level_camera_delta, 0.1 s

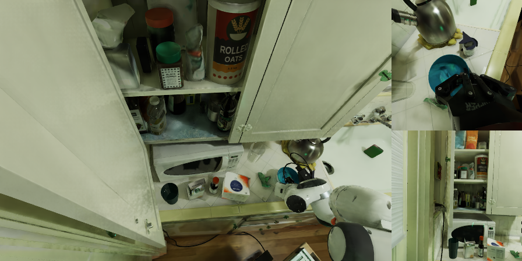R 549 1016 341, 46 75 47, 49 22 -84, 8. Camera 1088, 1 82 57, 100 -1 0

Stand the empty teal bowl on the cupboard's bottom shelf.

R466434481501499500492
